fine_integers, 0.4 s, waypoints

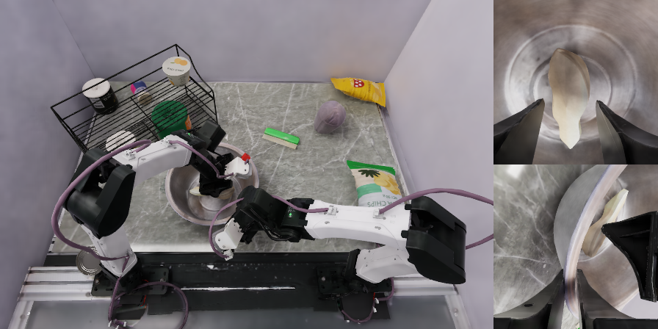R 169 12 101, 24 61 -76, 59 53 61, 15. L 273 75 58, -5 -45 -89, -100 2 4, 59. Camera -123 8 861, 51 -2 -86, -1 -100 2
16852,1160,10113,10558,27479,10887,1450,27299,7532,5829,19326,-19518,4194,5862

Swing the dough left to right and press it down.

16846,1152,10213,10551,27525,10914,684,27099,7534,8029,19819,-19579,4171,5844
